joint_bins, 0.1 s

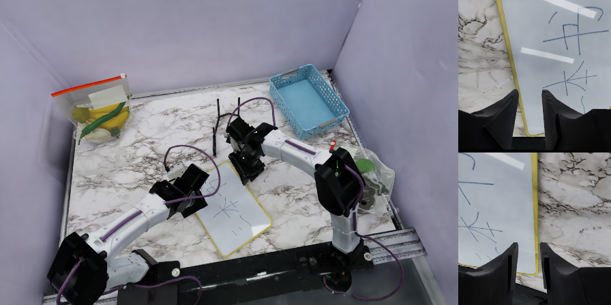R joints 40 116 91 -55 -7 13, 279 -33 63, 4 21 -98, 47 -87 -17, 29. L joints -42 73 45 -43 -11 -64, 192 140 71, 37 -7 -93, 37 -90 21, 32. Camera -105 48 971, 48 -3 -88, -8 -100 -1

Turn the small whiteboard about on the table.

128 128 129 128 128 128 79 126 126 127 126 126 121 89
